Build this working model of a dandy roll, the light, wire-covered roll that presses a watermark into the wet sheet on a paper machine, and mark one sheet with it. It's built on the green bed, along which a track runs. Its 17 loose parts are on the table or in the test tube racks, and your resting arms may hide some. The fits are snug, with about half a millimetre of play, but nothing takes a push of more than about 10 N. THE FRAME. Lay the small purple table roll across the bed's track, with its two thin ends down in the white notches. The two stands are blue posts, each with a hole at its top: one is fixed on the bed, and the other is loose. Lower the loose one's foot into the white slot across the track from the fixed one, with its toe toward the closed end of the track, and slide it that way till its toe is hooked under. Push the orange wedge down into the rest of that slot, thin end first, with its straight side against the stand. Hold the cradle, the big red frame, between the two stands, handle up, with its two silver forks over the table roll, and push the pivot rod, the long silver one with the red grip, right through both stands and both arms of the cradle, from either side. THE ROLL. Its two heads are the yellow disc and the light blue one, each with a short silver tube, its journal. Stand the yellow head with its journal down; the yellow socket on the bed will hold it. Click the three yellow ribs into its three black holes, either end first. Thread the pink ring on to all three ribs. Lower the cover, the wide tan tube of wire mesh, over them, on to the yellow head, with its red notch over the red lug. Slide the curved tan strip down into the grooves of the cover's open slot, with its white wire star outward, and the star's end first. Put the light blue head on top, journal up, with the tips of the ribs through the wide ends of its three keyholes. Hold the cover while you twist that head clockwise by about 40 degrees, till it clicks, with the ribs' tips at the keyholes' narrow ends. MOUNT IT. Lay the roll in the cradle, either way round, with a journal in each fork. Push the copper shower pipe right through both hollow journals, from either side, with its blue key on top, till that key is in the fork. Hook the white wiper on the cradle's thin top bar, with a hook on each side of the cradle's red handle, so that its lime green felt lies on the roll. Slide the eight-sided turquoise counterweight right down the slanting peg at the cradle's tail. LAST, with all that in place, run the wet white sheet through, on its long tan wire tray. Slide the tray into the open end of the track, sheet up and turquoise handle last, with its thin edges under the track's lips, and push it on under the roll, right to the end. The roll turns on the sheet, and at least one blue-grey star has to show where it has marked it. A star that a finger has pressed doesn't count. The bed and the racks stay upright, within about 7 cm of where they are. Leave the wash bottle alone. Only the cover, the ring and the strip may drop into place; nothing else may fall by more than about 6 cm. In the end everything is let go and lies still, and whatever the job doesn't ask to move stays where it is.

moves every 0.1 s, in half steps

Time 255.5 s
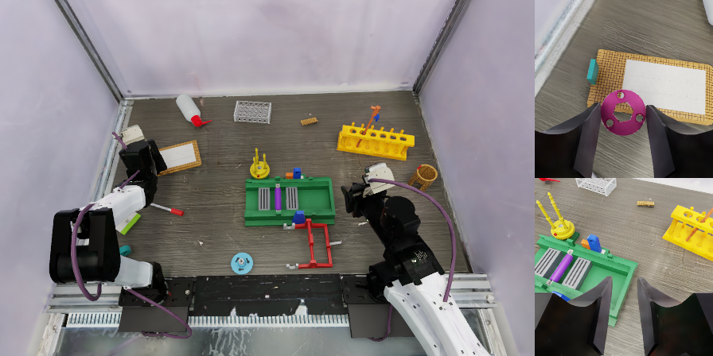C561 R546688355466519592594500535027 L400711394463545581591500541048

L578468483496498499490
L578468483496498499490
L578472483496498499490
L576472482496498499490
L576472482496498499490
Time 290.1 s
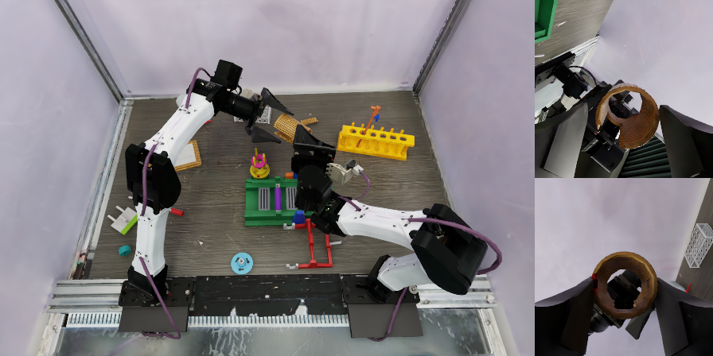C561 R516669383518501598502600499060 L507673392588546494542426552068

L500496500500500500469
L498498499500502500487
L500498497500502500487
L498498499500502500487
hold
hold
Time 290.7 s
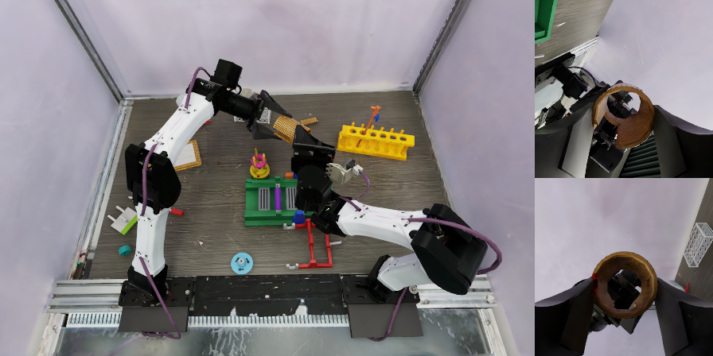C561 R516669383517501599502600499060 L507673392588547495542425552060

hold
hold
hold
hold
hold
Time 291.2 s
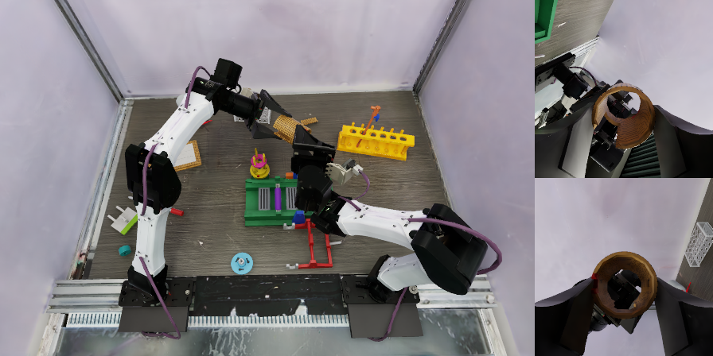C561 R516669383517501599501600499060 L506672392588547495543426551060

hold
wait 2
R500502500500500500518
R500502500500500500518
R500502500500500500516
R500506500
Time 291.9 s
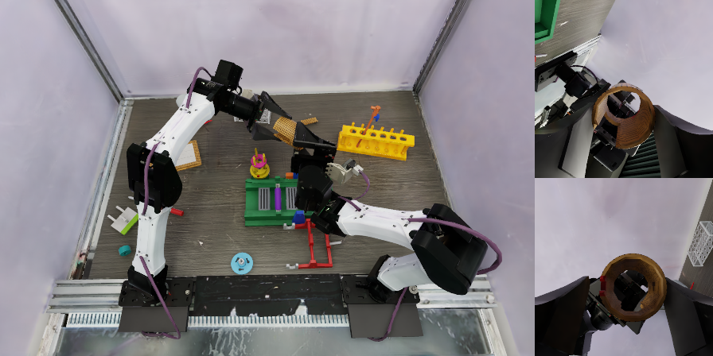C561 R516668383517500599499600500077 L506674392588547493543426551060

R500506500 L500492500
R500506500 L500492500
R498506499 L500492500
R499506502 L500492500
R500506500 L500492500
R500506500 L500492500
R498506499 L500492500
R500504500 L500490500
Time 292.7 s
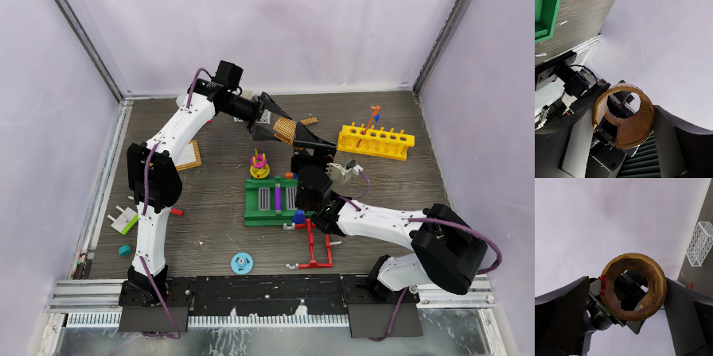C561 R516669383517500599500600500077 L507674392588547493543427552060

L500490500
L500490500
L500490500
L498490499
L498490499
L498492499
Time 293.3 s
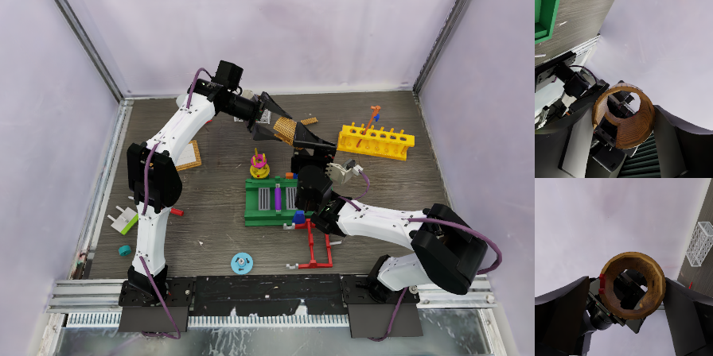C561 R516669383517500599500600500077 L507674392588546493543426552060

L498492499
L498494499
hold
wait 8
R495502478500494497500
R491502454501490498500
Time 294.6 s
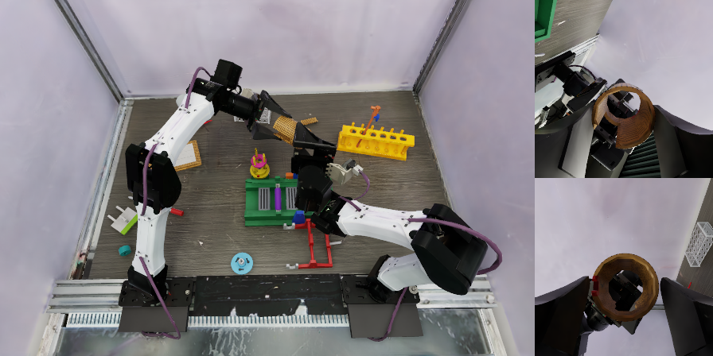C561 R516669383516501599501600499077 L507673392589546494542425551060

R490502430501488496500
R490496417501486496500
R505500427502488481500 L496502502513504503490
R521510440502490466500 L490502502529508506490
R531522456502490453500 L486500501542512508490
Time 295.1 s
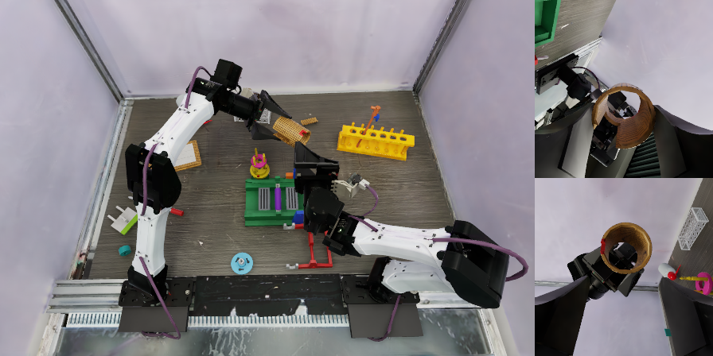C561 R516670369507499600511599500077 L506673392588548495544424547060

R529518464502488450500 L483498502552514509490
R527514470503484448500 L482496501556516510490
R521514474503482446500 L479494501558518511490
R520524478501480442500 L479492501560520512490
R519530480499478438500 L479494501560522512490
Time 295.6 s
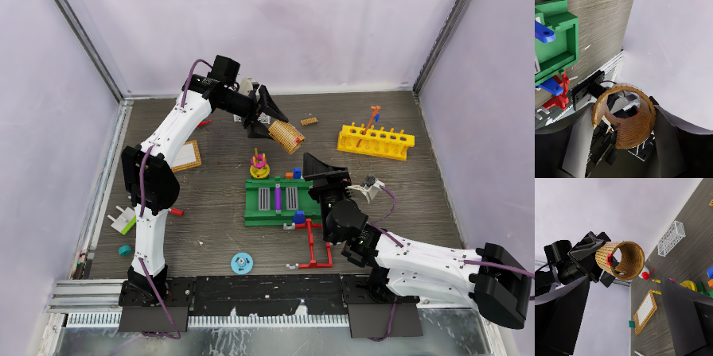C561 R523672363499495600537593505077 L503674392584554502552417520060

R519536482498478436500 L479496501558522514490
R518538481498478436500 L479496501558522514490
R515542484497476433500 L479494501560522515490
R515546484497476433500 L482492501560524515490
R517544485497476433500 L483494499559524517490
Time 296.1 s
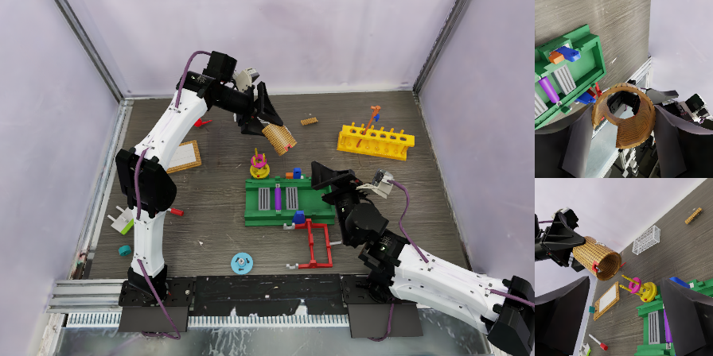C561 R530675360490496599564576510077 L499674393580559510559420489060

R515544484496476435500 L484500497557524518490
R513546484496474435500 L486504499556526520490
R514546486496474435500 L485508496553526520490
R514544486495474437500 L486512499553526520490
R515538484496474438500 L486516499552526522490
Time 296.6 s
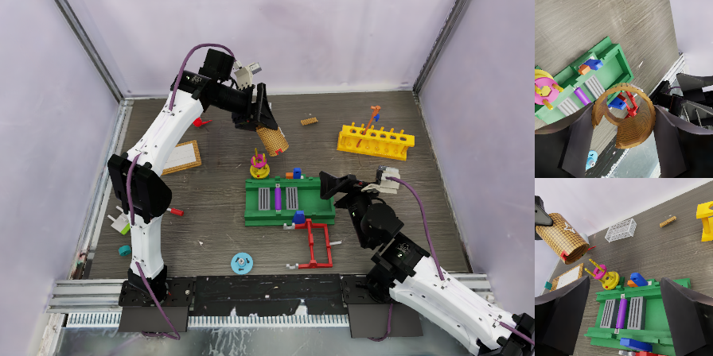C561 R537680358481502598585550516077 L495673392576563517563434459060

R514534483497472441500 L486516501554526523490
R517526483498472442500 L489510507556528523490
R517516483501472444500 L490510510556528523490
R515508484503470446500 L490510512556528523490
R514498483504470447500 L489512514556528523490
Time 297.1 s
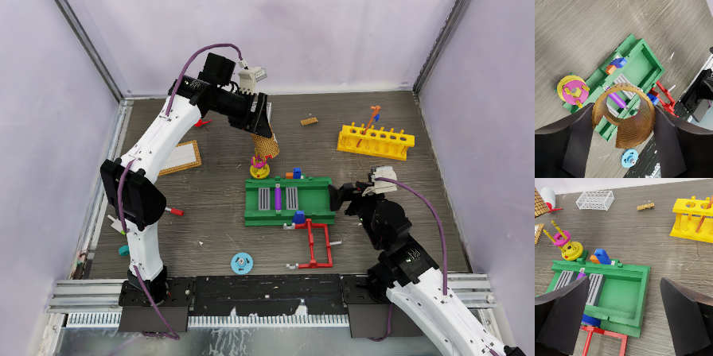C561 R545689356474514595596518523077 L492675391570567523563456436060

R514494486506470448500 L490512515557528525490
R503486487506474464500 L491512518557528525490
R493480492506480479500 L491512518557528525490
R485474493508484491500 L491518518554528526490
R485468496508488499500 L492522519551526523490
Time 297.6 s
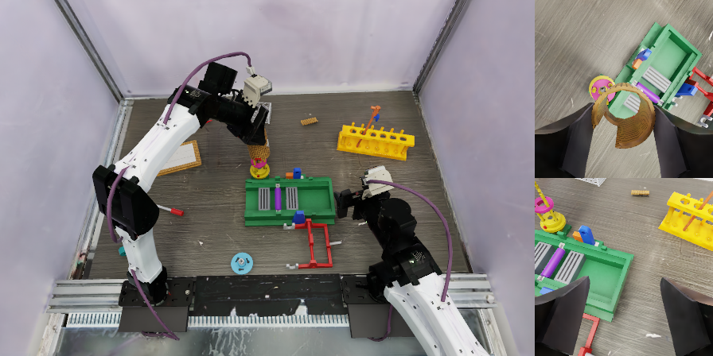C561 R548693355469523593595499532077 L488678391565570530556484419060

R487462500510492503500 L498516522545522518490
R489460501511494506500 L502516523534516512490
R493462502511496506500 L505512522526510509490
R495474503507498503500 L509514520520506504490
R497484503506500502500 L510516516516506503490
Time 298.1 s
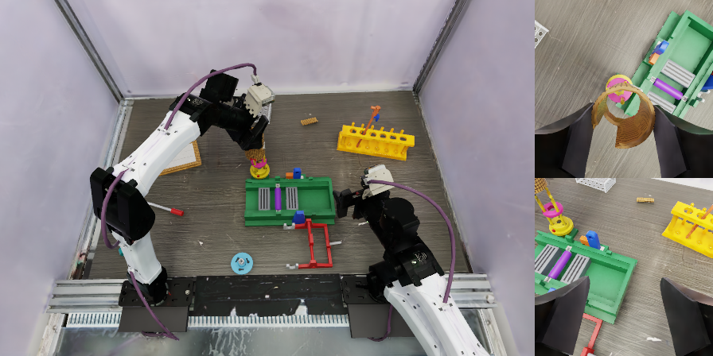C561 R547689354466520592594499535077 L486683392562571534551498414060

R499490504 L511514512514506501490
R500494503 L511506512514504501490
L511500512513504500490
L511496512513504500490
L512494510511504499490
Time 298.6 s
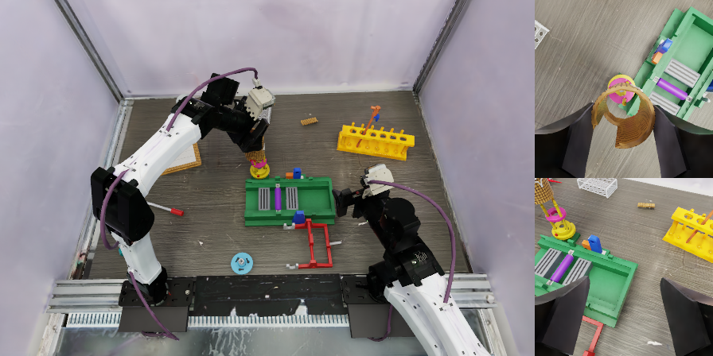C561 R546688354465517592593499536077 L486684392561571535550500413060

L512496510511504499490
R503504500 L511496509511504499490
R502502501 L509496508508502499490
L506498505506502499490
L503498505
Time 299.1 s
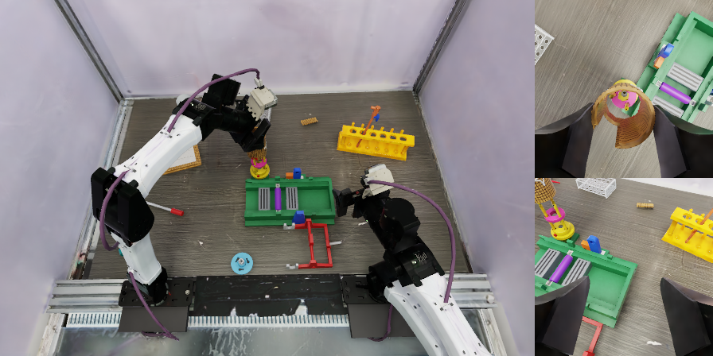C561 R546688354466517592594499535077 L488684393562569537548503413060

hold
hold
hold
hold
L500508500
L500514500
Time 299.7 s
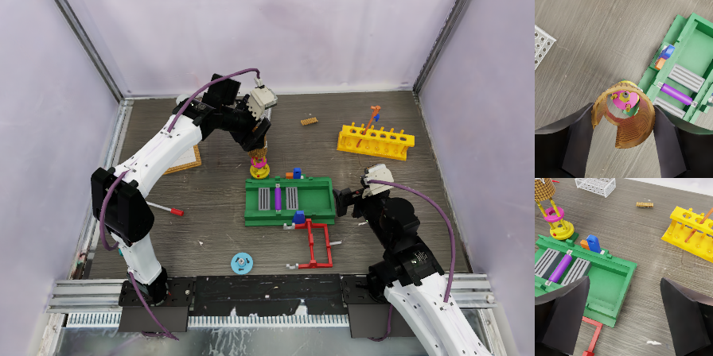C561 R546688355466518592594499535077 L488684393562569537548504413060

L500516500497498500490
L500520500
L500520503
L502518501497498500490
L500520503
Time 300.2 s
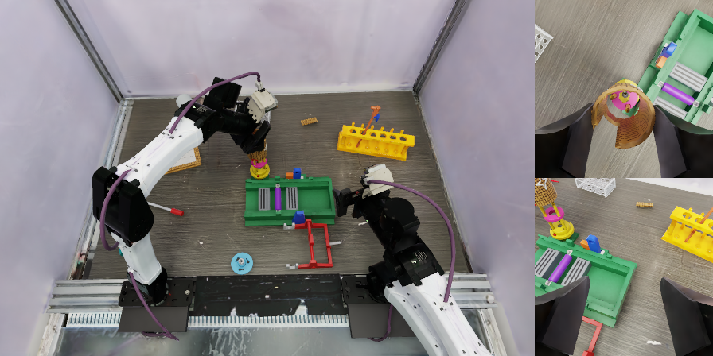C561 R546688355466518592594499535077 L488686393562569537548504413060

L502520504496496499490
L502520504496496499490
L502524501496496499490
L500526503493496499490
L502526501493496499490
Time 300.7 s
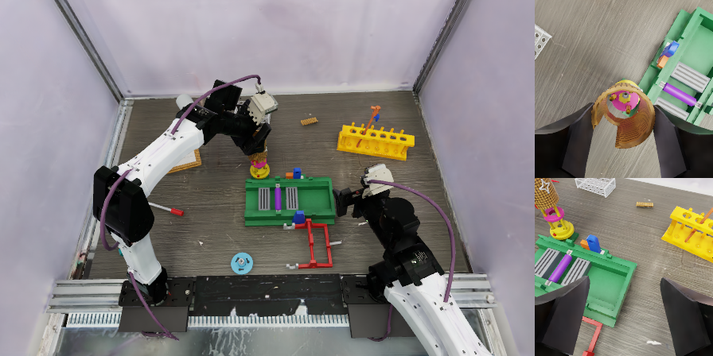C561 R546688355466518592594499535077 L488688393562569537548504413060

L502524504493494499490
L502528504493494499490
L500532503493494499490
L502534501492494501490
L502534504492494501490
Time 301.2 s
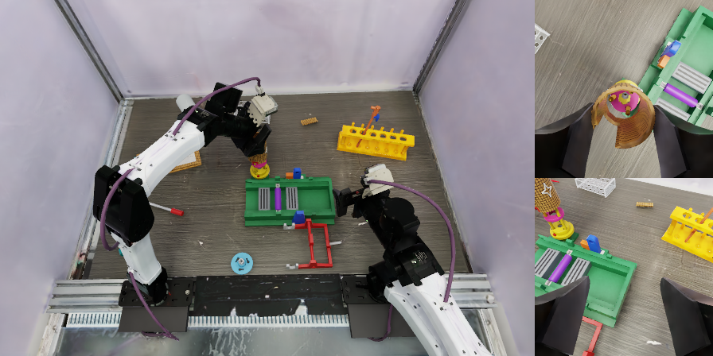C561 R546688355466518592594499535077 L488691394562569537549503413060

L503530505493496499490
L503534505493496499490
L503540503490496500490
L503540503490494500490
L503534503490496500490
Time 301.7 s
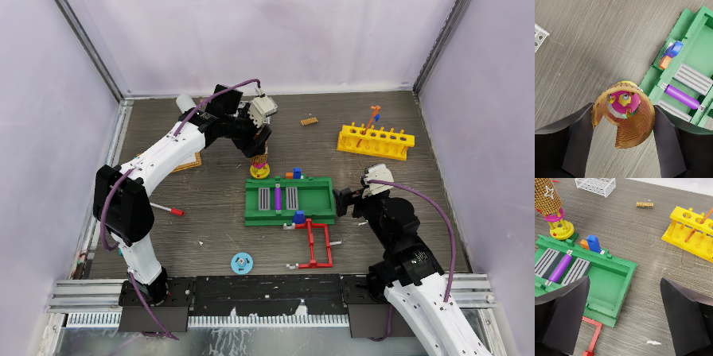C561 R546688355466518592594499535077 L488692394562569538550503413060

L503530503490496500490
L503528503492496501490
L502528501492496501490
L502528501492496501490
L502528501492496501490
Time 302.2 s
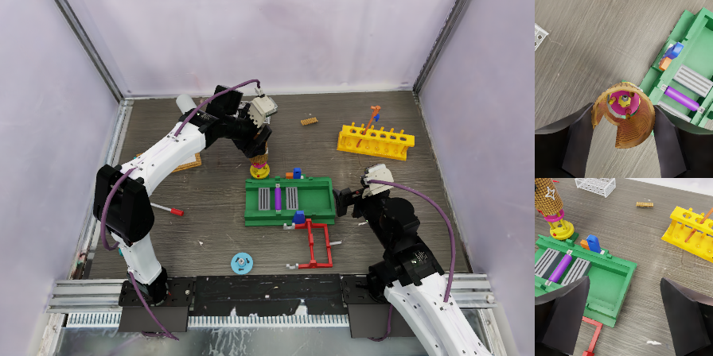C561 R546688355466518592594499535077 L488693394562569538551502414060

L502526501492498501490
L500518500493498502490
L500508500
L498498499
L498494499
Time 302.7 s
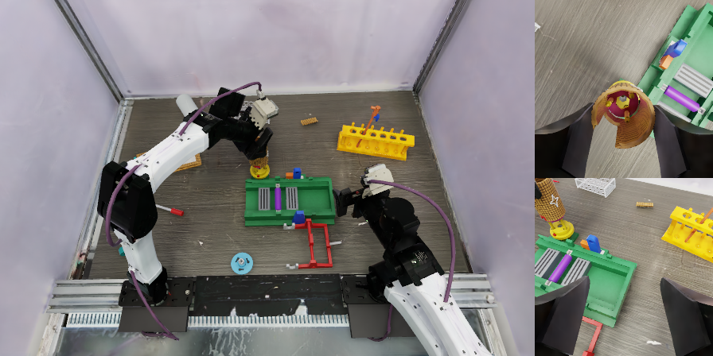C561 R546688355466518592594499535077 L488697394561571536552499415060

L497494500
L498494499
L498494499
L497494500
L497494500
L498494499
L499494502
L499492502
L500492503
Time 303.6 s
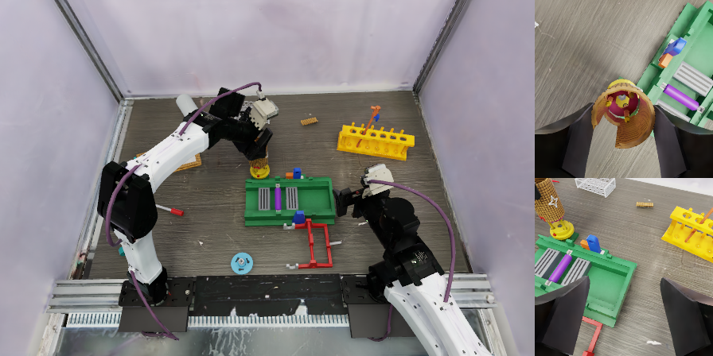C561 R546688355466518592594499535077 L488697394560571536552499415060

L500492503
L500494503
L499496502
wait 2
L500504500
L500510500
L500514500
L500520500
L500526500
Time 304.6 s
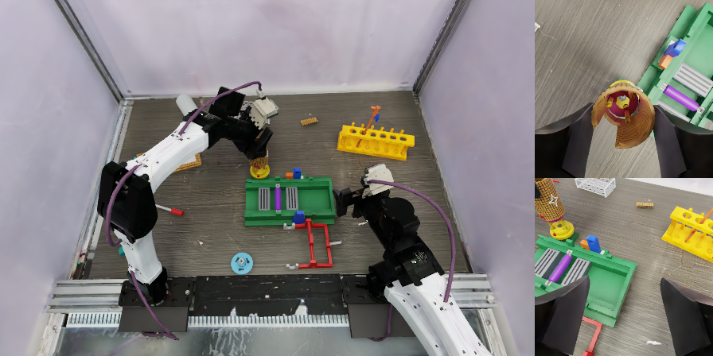C561 R546688355466518592594499535077 L488696394561571536552499415060

L501528498
L502530501
L502530501
L500530503
L502534501
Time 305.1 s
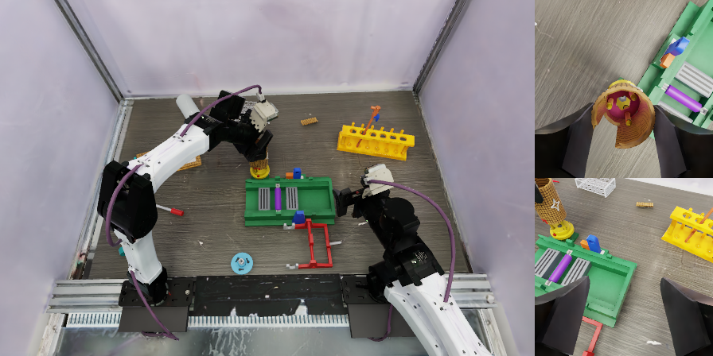C561 R546688355466518592594499535077 L488699394560571536552499415060

L502534501
L502532501
L502534501499498502490
L502536501
L502536501
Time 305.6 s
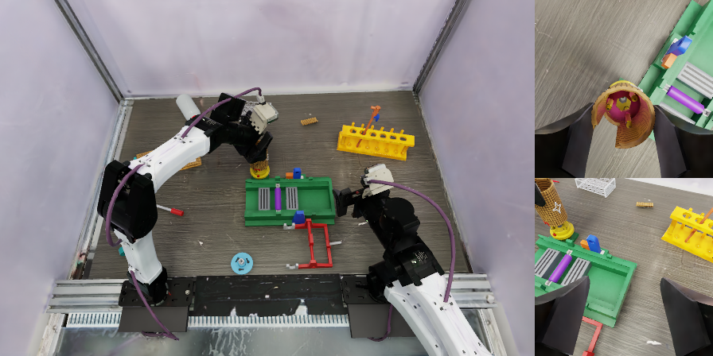C561 R546688355466518592594499535077 L488701394561571536552499415060

L500542503
L499546502
L500546503
L499550502
L500550503
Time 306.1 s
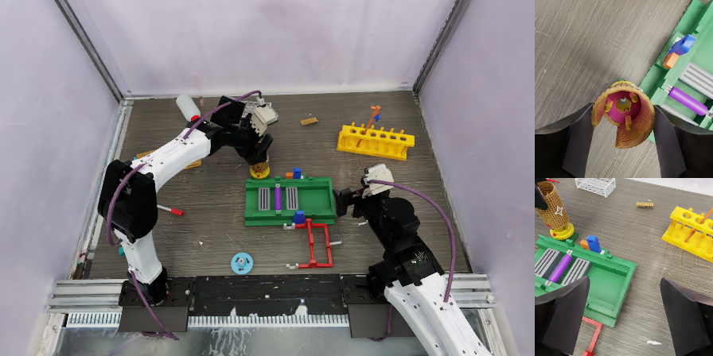C561 R546688355466518592594499535077 L488703394561570537552499415060

L499550502
L500550503
L499550502
L499548502
L499542502
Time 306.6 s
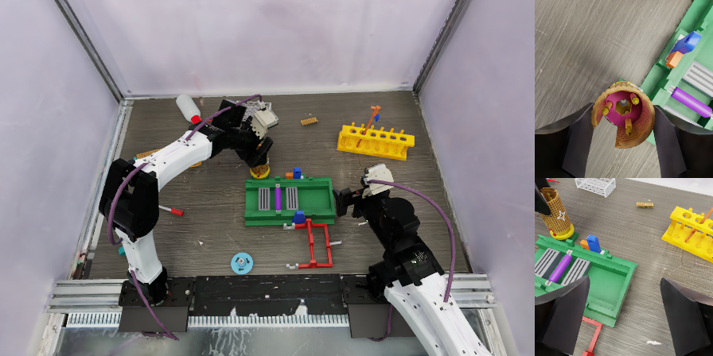C561 R546688355466518592594499535077 L489707394561570537552499415060

L499538502
L499534502
L499532502
L498534499496498505490
L498534499496498505490
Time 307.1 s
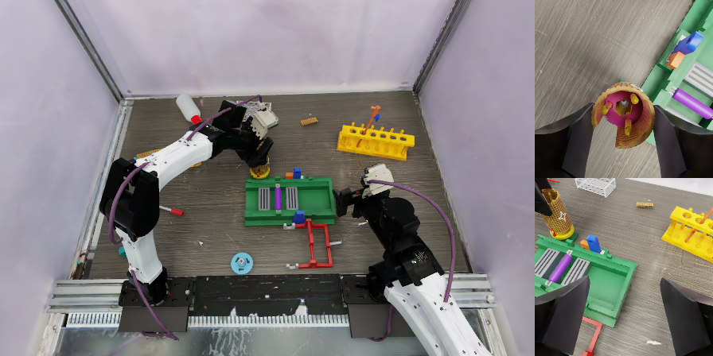C561 R546688355466518592594499535077 L489708394561571537552499415060

L498532499496498505490
L498520499
L500508500
L498506499
L500506497
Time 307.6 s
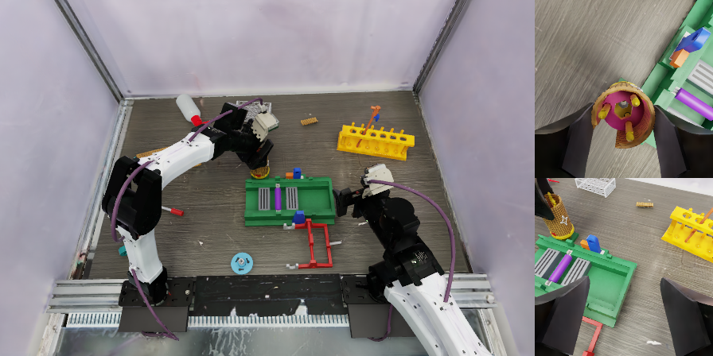C561 R546688355466518592594499535077 L489710395560571536553499415060

L500506497
L500506497
L500506497499500502522
L500506497499500502522
L500504497499500502520
L501500496
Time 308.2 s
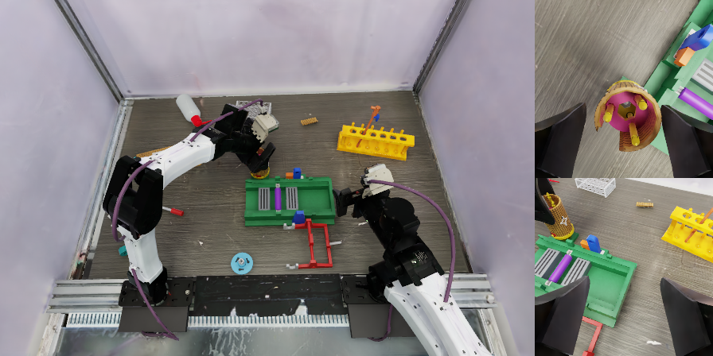C561 R546688355466518592594499535077 L488712395558572537554500416080

L503494497
L503494497
L503494497
L503494497
L503494497
L503494497
L503494497
L503494497
L501494498
L501494498
L501494498
L501494498
L500494500
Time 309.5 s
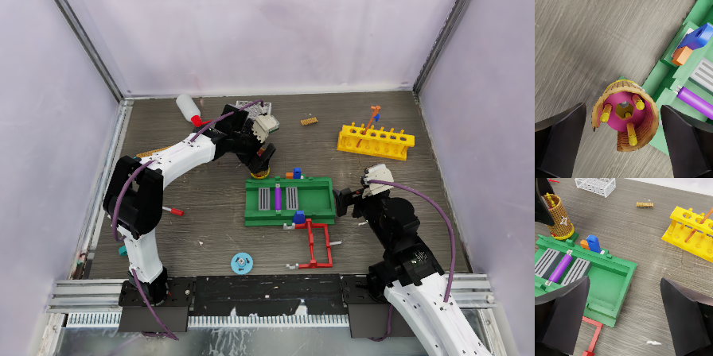C561 R546688355466518592594499535077 L488712394559573536553499415081

L502494501
L500494503
L500492503
L500494503
L500492503
L500494503
L500494503
L500494503
L500494503
L500494503
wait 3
R496508527493500499506 L491486495500496497500
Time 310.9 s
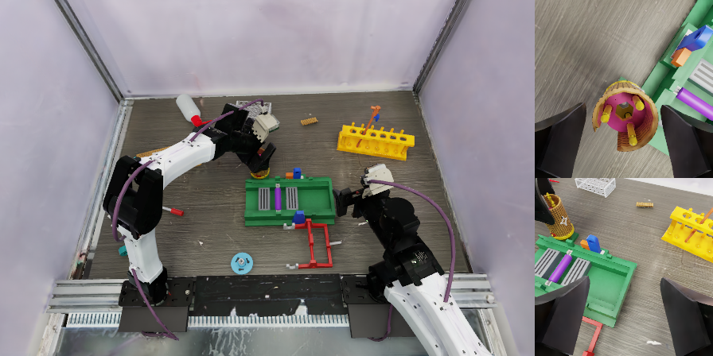C561 R546688355466518592594499535077 L488711394559572536553499415081

R492516558488502498506 L482472491501494496500
R487522580485502496505 L476462485499492494500
R485520588485502496500 L463454475501490493500
R481502590493500499500 L452462467498490493500
R480486592497500500500 L443474462495490493500
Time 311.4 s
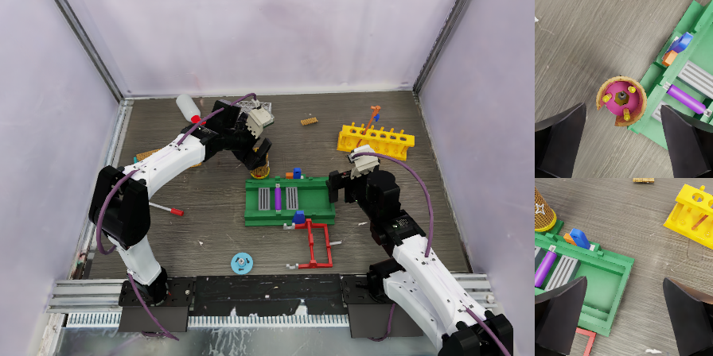C561 R544697368470536588595500532082 L486700392562567541555501416081

R481486593500502500500 L433482456496492492500
R483494591497502497500 L428488449502494488500
R487498590497502497500 L421490441504496485500
R493492566 L445494460504498488500
R494498565497502497500 L451488468513500484500
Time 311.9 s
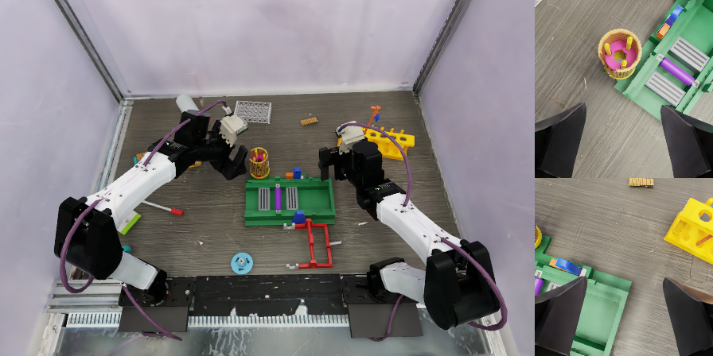C561 R541700384472544586595500531082 L472694382565562545558498419081

R493504566494502498500 L451492468514502483500
R490510582491504495500 L435502453515502481500
R495512563493502497500 L448496468513502484500
R496516559491504495500 L456488469517504483500
R499514561491504495500 L455494466518506481500
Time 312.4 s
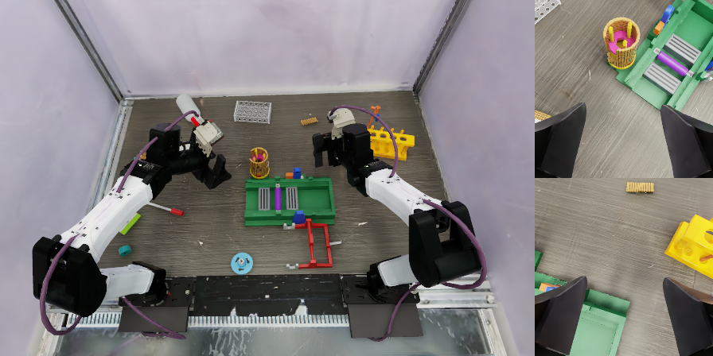C561 R538703396474549583595500530082 L462690374570550550559499419081

R497518577487504494500 L439506451516504480500
R500524554487504494500 L451506463513504484500
R502532548482504493500 L456496462517506483500
R502534548481504492500 L456500459517508483500
R500534567481506492500 L440512447515508481500
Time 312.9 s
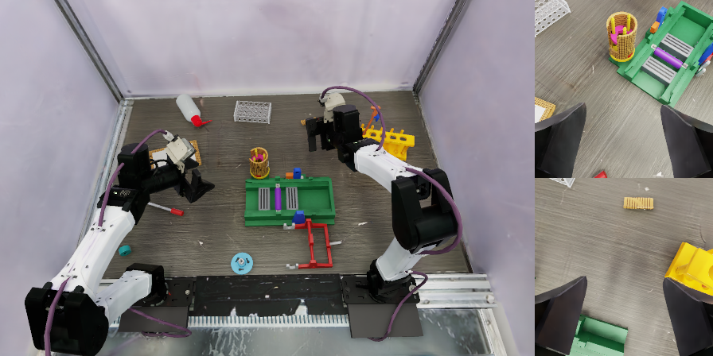C561 R535705411475555580596500529082 L450688366574536556560500420081

R505534548482506493500 L454510458513506484500
R509540543481506492500 L461508453511510483500
R509540546478506492500 L462518446508512481500
R504538565479506491500 L444522436508510478500
R508536545481506492500 L459522446505510481500
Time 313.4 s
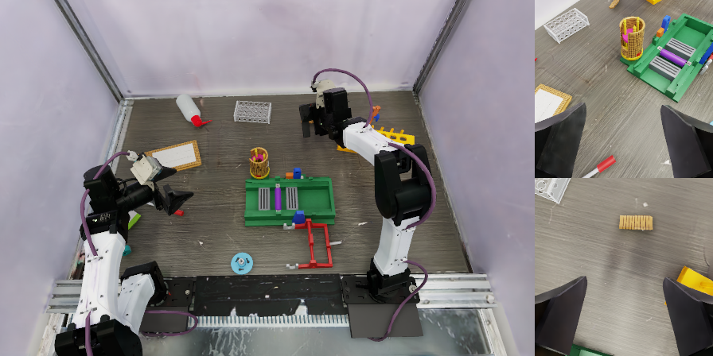C561 R533710425478561576596500528082 L437684359574521563564506423081

R510546539476506491500 L492522460499516486500
R511548537476506491500 L515528471492518488500
R507542552479508491500 L515532481488514490500
R513542531481508492500 L509532489486508491500
R516544515481506492500 L506532492488506493500
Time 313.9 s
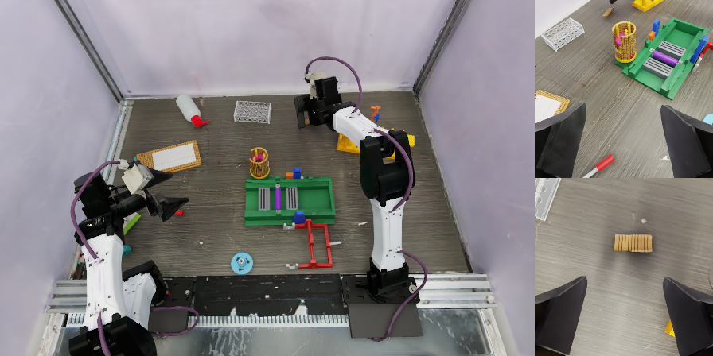C561 R531716436481567572596499527082 L437684355579517559559506419081

R515538510482506493500 L504528495489502494500
R515530517485506493500 L501520496493500497500
R515530517487506494500 L500506497
R517528504487506494500
R517528498488506496500
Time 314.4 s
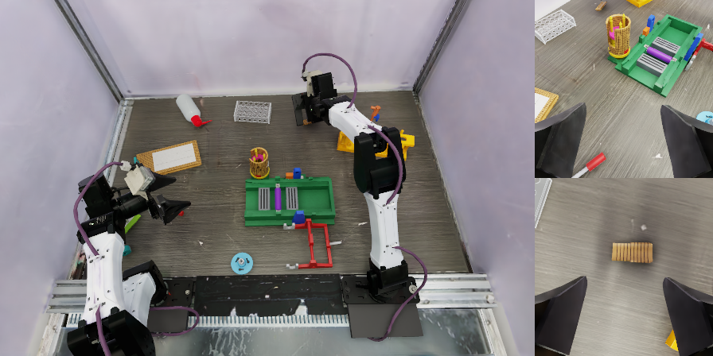C561 R530719440482570569597499526082 L437687354580518557558501419081

R517524498488504496500
R516524503490504497500
R516524505491504495500
R516526503491504495500
R516524500491504495500
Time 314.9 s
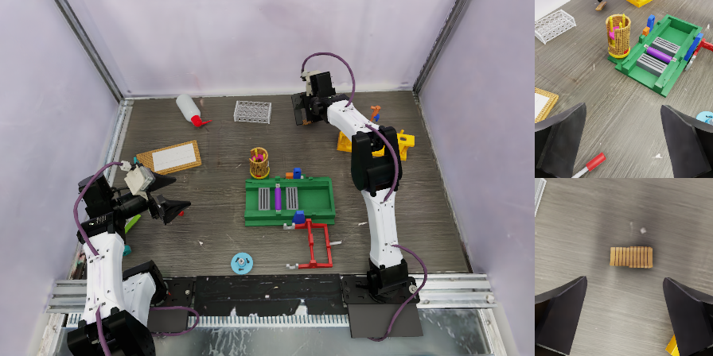C561 R530722442483571568597499526082 L437687354580518557558501419081

R517518495493504497500
R516514493493504497500
R518512491493504497500
R518512491493504497500
R516510493493504497500
